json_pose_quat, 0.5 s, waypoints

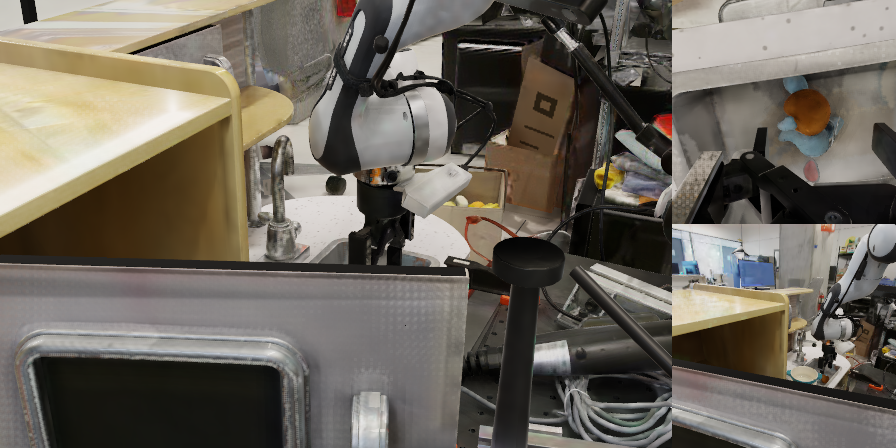R 548 -336 11, -1 0 -100, 6 100 0, 78. Camera 90 635 626, 43 -79 -44, -88 -48 0
{"arm": {"position": [0.548, -0.336, 0.011], "rotation": [0.004, -0.032, -0.999, -0.002], "gripper": 0.078}}

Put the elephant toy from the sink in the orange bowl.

{"arm": {"position": [0.551, -0.337, -0.049]}}
